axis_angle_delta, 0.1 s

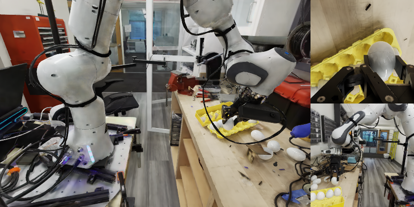R 582 88 97, -8 38 -92, -99 10 13, 44. Camera 220 -484 467, 3 90 -44, 100 -3 2

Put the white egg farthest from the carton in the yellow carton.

position: 1.4 1.5 -0.8; rotation: 0.92 -0.31 0.25 12.0; gripper: 3.0
